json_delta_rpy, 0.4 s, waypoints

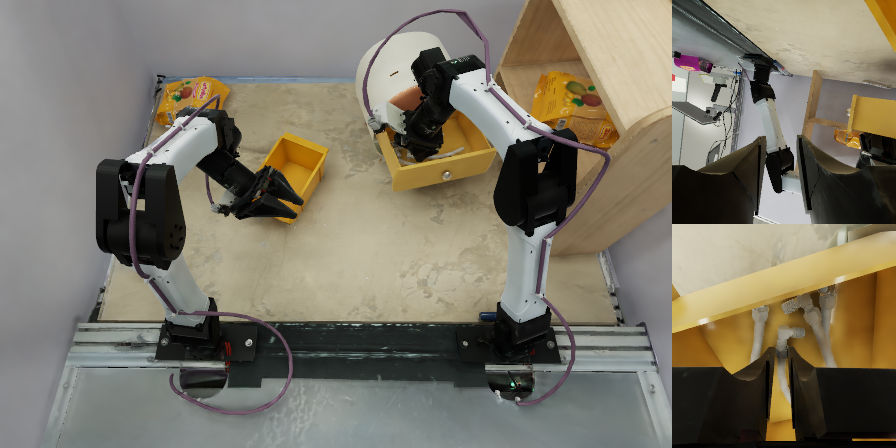R 404 -140 116, 5 32 -94, 100 -1 5, 14. L 233 130 166, -31 -69 -65, 95 -26 -18, 33. Camera -168 31 879, 46 1 -89, 1 -100 -1

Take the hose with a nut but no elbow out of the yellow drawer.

{"right": {"position": {"x": 4.8, "y": 3.4, "z": 6.1}, "rotation": {"roll": 2.5, "pitch": -1.1, "yaw": 0.9}, "grip": 0.00}, "left": {"position": {"x": 0.0, "y": 0.1, "z": 0.1}, "rotation": {"roll": 0.0, "pitch": 0.1, "yaw": 0.0}}}
